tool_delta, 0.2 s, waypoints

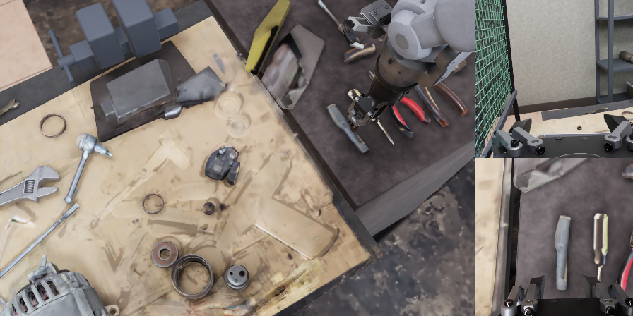R 226 782 404, -4 100 5, 82 0 57, 46. L -424 596 -12, -36 24 90, 93 2 37, 90. Camera 846, 0 92 39, 100 0 0

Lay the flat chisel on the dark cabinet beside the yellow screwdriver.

R503500456500501500541
